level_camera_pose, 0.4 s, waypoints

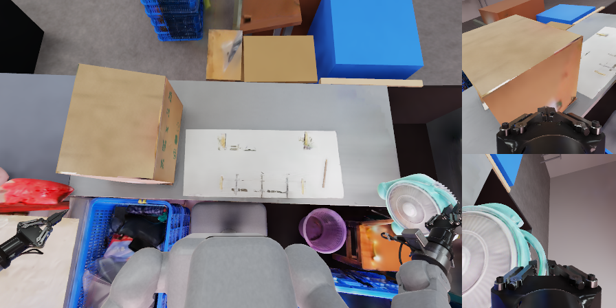R 673 750 23, 71 32 63, 34 -94 9, 13. L -520 771 5, 49 57 65, 72 15 -68, 0. Camera 1081, -1 97 24, 100 1 0
R668687256571532563534406509013 L370693251549557565572515432000

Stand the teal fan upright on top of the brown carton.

R653688296559531575531406515000
